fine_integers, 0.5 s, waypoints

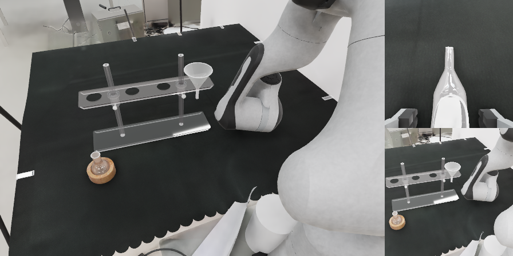R 518 -117 20, 41 -2 -91, -4 -100 0, 61. Camera -79 302 657, 66 -26 -71, -34 -94 3
51756,-11657,1974,30621,-678,6629,6084

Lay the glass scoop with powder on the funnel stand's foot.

52476,-11834,1682,30539,-583,7048,6075
